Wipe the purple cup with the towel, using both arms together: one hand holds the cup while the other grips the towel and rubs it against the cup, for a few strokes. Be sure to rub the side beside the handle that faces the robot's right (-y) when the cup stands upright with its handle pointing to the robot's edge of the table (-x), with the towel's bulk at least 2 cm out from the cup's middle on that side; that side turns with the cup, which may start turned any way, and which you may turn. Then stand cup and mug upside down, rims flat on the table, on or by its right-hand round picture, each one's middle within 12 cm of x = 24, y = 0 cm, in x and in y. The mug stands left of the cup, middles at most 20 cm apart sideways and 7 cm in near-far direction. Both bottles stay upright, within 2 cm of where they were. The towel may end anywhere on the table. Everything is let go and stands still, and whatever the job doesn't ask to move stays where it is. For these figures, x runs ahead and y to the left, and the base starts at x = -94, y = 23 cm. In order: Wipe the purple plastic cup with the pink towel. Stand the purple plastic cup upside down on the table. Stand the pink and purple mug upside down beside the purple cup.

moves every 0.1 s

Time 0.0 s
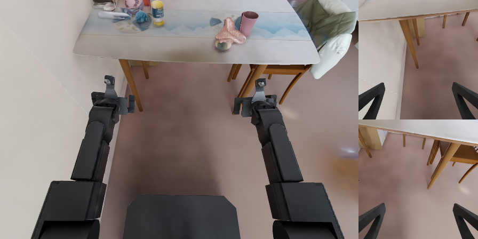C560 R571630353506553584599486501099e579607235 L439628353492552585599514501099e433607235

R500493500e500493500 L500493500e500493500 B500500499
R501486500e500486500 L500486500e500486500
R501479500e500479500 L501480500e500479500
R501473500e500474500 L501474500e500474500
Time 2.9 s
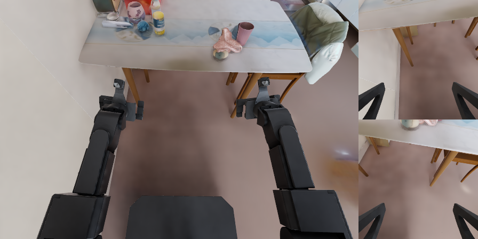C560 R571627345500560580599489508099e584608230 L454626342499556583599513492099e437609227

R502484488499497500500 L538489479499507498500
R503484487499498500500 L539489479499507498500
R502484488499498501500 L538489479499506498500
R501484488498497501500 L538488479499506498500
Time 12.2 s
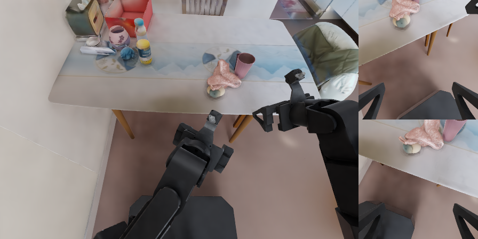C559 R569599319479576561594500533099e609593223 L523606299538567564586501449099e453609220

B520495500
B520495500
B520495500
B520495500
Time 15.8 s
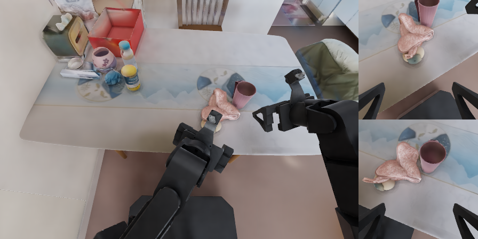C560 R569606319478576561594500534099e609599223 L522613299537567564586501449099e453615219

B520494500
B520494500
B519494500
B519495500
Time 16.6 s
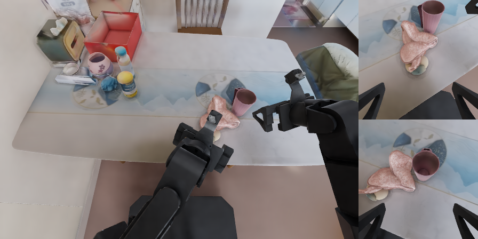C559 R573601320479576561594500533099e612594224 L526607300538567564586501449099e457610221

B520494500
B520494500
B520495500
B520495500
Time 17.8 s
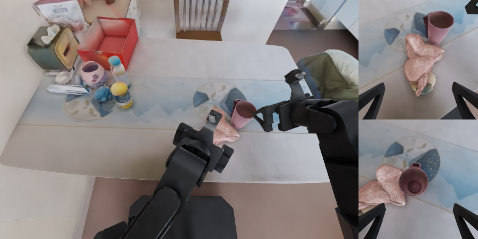C561 R565597317479576561594500534099e605591221 L519604297538567564586501449099e449606218

B519495500
B515496500
B510497500
B506497500
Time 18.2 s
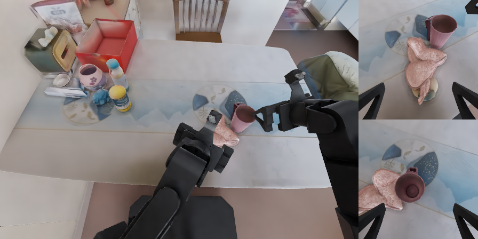C559 R569601318478576561594500534099e608595222 L522608298537567564586501449099e453610218

hold
hold
hold
hold
R500509506497500500483 L504511501497499501500
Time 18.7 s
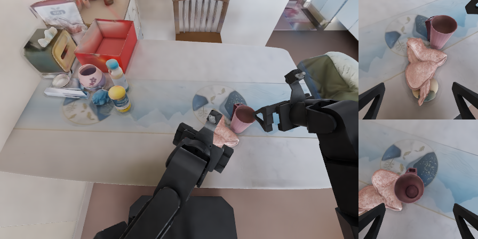C560 R564598314479577561594500533095e603591218 L517604294538567564586501449099e447606215

R500518512493500500483 L508523502494498503500
R500522516491500501474 L511530501492499504500
R500516516493500501483e509492522 L512524502493499503500e506500512
R499514512495500501492e511490518 L509518504495499502500e502500515
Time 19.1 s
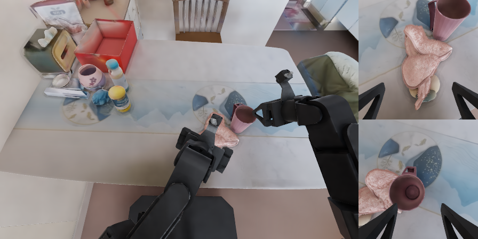C560 R563605318477582553594505533063e603590223 L519614295533574559587500451099e449607217

R502509507497498498500 L509509502
R504507507497500499482 L505511498497500501500
R501506507497500500482 L506511498496500501500
R500506508497500500491e508492512 L507511498496500501500e499499511
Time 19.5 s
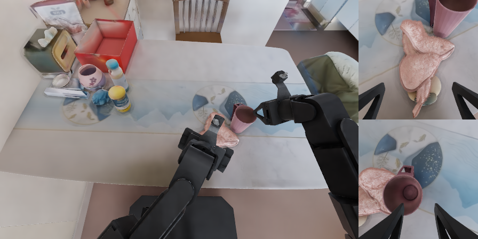C560 R564608320477584550594506533044e606588226 L520618295531577556588500452099e450607219

R500505507e510490512 L507508499e498499513
R503504506498499498500 L508505501499502501500
R503504506 L502511499497501502500
R500504507498500500500 L503510499497500502500
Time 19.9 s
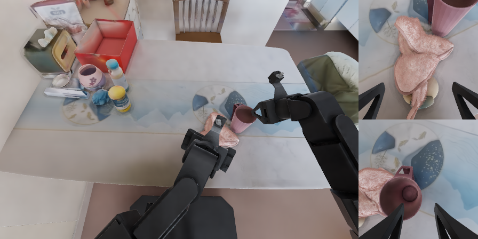C560 R564610321478585548594506533044e608587229 L522620296531578555587499452099e450607222

R500503505e507492509 L503507499
R500500504e508492508 L503503500e497499509
R503499502 L503500500e496499509
R502498503 L503499500
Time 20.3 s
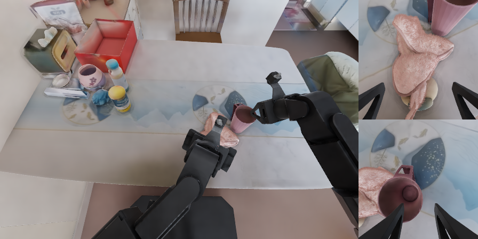C560 R564612322478586546594507533044e609585231 L523621296530579554588499452099e449607225

R502497504 L500502499
R502497504 L500502498
R501498503 L500502498
hold
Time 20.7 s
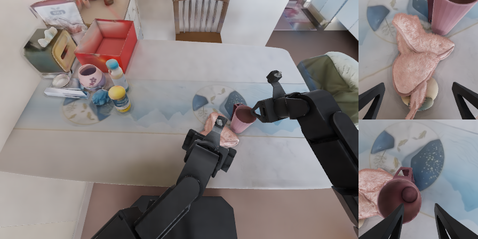C560 R564611322478586546594507533044e609585231 L523622296530579554588499452099e449607225

hold
hold
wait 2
R499507504 L499513500500502500500
R498512507 L498525499500503500500
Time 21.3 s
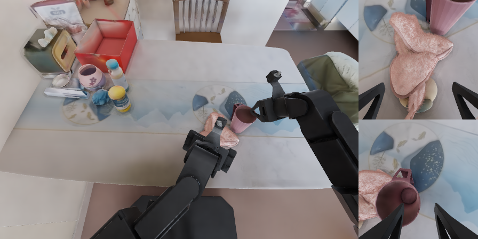C560 R564612324478586547594507533044e609585232 L523624296532578554587498450099e448606225

R497514507 L494531498499503502500
R497509505 L496519498
R494508504e499498507 L498514499
R494509505e500498507 L500512500e496499503
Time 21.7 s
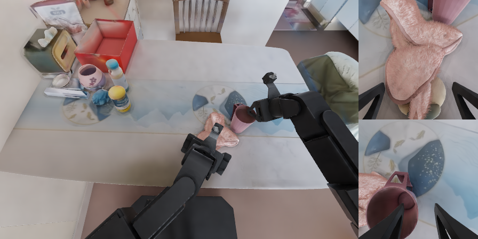C560 R563616326478586547594507533044e609585234 L523631296533579553586499449099e445606225

R495510504 L499515498e495499503
R500506502 L498510499
R498504502 L499505502
R497504503 L501504502
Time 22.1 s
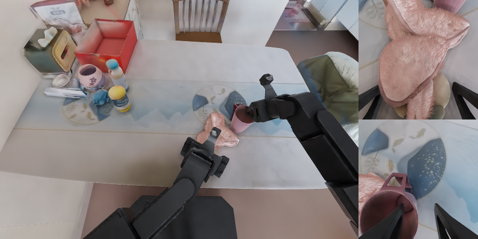C560 R563619327478586546594507532044e609585235 L522636295532579552586499448099e444606225

R496506503 L500506502
R496506503 L500507501
R495506502 L500507501
R495504503 L499506501
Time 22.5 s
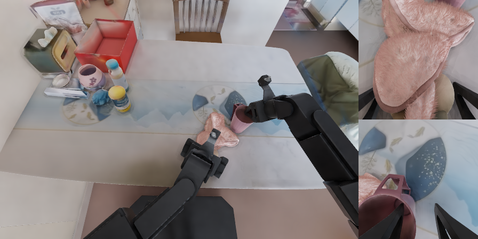C560 R563621328478586546594506532044e608585236 L522638295532579552586499448099e444606225

R496502502 L499503501e497499505
R496500501 L499503500e497499505
R495500500 L499502501
R495500500 L499502500
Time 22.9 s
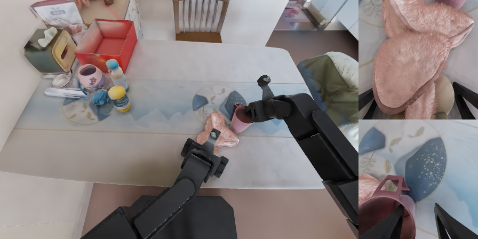C560 R563622328478586546594506532044e608585236 L523638295533579553586499448099e443606226

R496499500 L499502501
L499502501
L499502501
L499502500
L499502500
L499502500
L499502500
L499502500
L499502500
R500499500499500500490 L499501500500500501490
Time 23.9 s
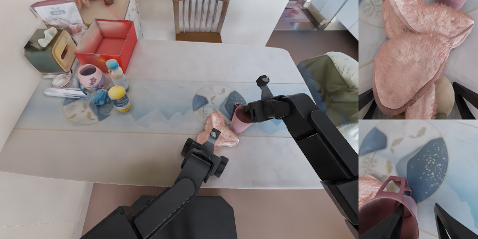C560 R562622328478586546594507533044e607585236 L523638295533579553586499448099e443606226

R500499500499500500490 L499500500500500501490
R499499501500500500481 L499500499500500501481
R499499500500500500481 L501500498499501500481
R500500500500500500482 L502499498499501500481
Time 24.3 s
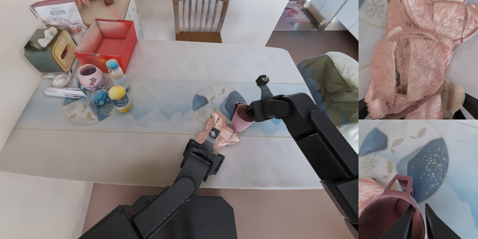C560 R562621329478586546594507533015e607585236 L522639296532579553586500449075e443606227

R500499500500500500487 L501500498499500500481
R501500499500500500490 L501500497500500500481
R501501499500500500491 L501499498500500500481
R501501499499500500495 L501499497500500500481
